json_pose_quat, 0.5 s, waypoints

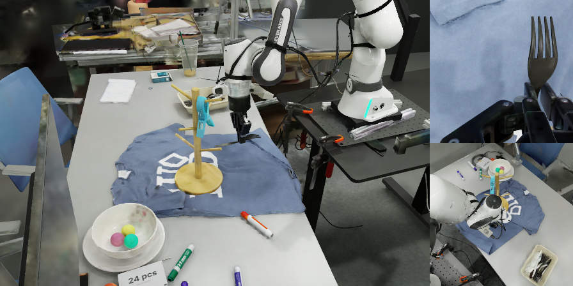R 480 19 86, -2 20 -98, -5 98 20, 13. Camera 918 1086 892, -25 -78 -58, -95 30 0
{"arm": {"position": [0.480, 0.019, 0.086], "rotation": [0.005, 0.024, -0.995, -0.101], "gripper": 0.013}}

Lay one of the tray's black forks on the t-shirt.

{"arm": {"position": [0.471, 0.049, 0.030], "rotation": [0.003, 0.007, -0.994, -0.105], "gripper": 0.000}}
